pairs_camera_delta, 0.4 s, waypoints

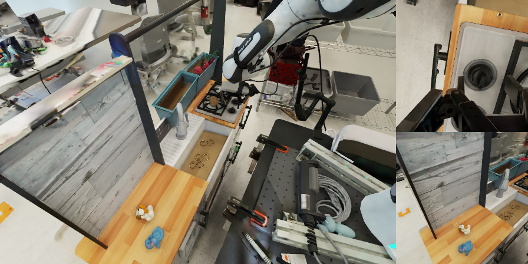R 175 -132 989, -1 68 73, -97 -18 16, 55. Camera 807, 0 -67 -74

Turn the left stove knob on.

position x=+3 y=+7 z=+9 rotation rx=+0.4 ry=+2.5 rz=+2.3 grip=+1
